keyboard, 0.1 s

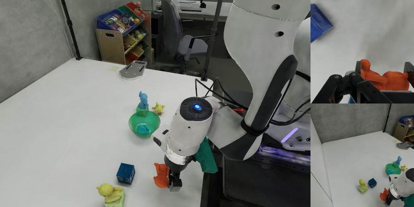R 51 581 281, -11 99 4, 4 5 -100, 69. Camera 663, 0 65 76, 100 0 0

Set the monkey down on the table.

> a1 f9 w1 x39
